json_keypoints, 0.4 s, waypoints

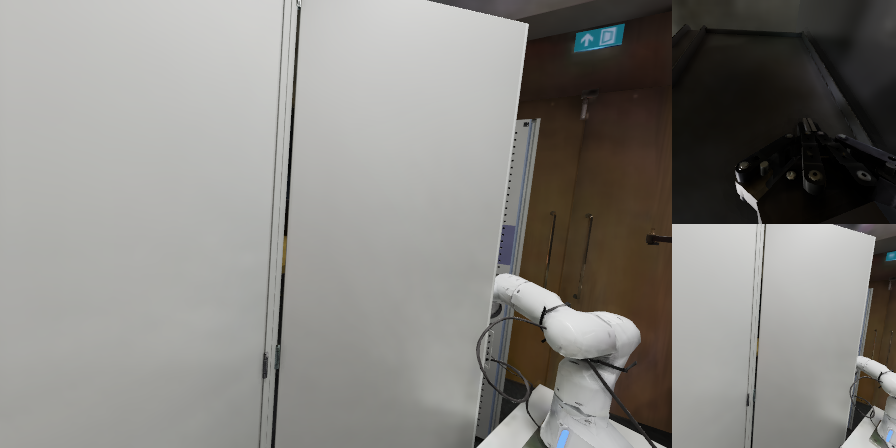R 862 190 88, 61 78 -17, -10 -14 -99, 0. Camera -131 963 686, 81 -58 -8, -58 -81 7
{"arm": {"points": [789.1, 96.8, 108.3, 863.0, 191.3, 98.1, 861.0, 188.6, 78.3]}}

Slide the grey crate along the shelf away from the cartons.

{"arm": {"points": [798.9, 149.1, 108.5, 872.1, 244.4, 101.6, 870.4, 242.2, 81.8]}}
